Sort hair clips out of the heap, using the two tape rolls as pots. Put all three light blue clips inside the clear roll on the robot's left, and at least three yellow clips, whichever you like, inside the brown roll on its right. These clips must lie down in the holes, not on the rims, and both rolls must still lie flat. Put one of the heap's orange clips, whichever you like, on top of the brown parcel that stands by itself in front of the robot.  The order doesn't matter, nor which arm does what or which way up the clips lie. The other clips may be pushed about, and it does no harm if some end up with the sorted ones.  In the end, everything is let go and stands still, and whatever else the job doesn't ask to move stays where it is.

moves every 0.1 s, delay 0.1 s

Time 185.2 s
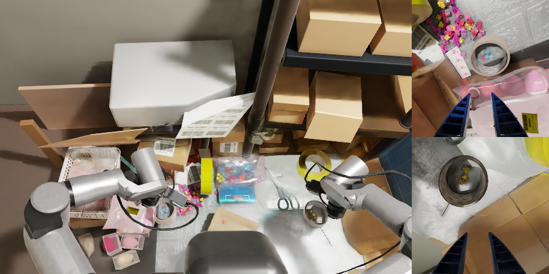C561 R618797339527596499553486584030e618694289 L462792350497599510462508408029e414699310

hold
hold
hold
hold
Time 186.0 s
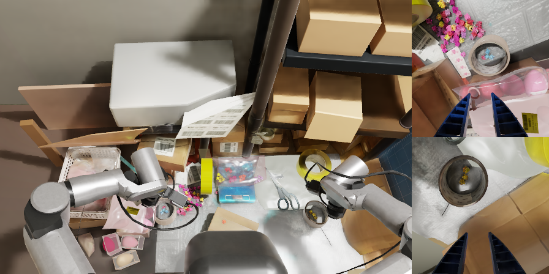C561 R618797339527596499553486584030e618694289 L462792350497599510462508408029e414698310

done
